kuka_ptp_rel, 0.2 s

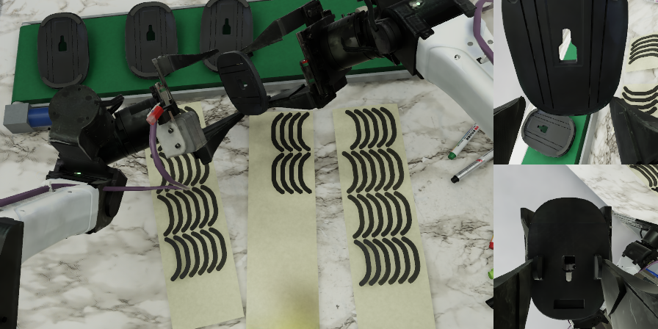R joints 28 123 110 -41 -46 89, 392 58 204, 3 83 -55, -72 -36 -59, 64. L joints -10 97 38 61 54 35, 396 112 171, 44 -90 0, -71 -35 -61, 86. Camera 4 0 852, 38 10 -92, 4 -99 -9

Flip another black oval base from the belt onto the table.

R: PTP_REL {A1 -0.04, A2 -0.30, A3 -0.13, A4 -0.12, A5 0.09, A6 -0.22}
R: GRIP(50.6)
L: PTP_REL {A1 -0.38, A2 -0.41, A3 0.17, A4 -0.64, A5 -0.35, A6 -0.03}
L: GRIP(87.4)
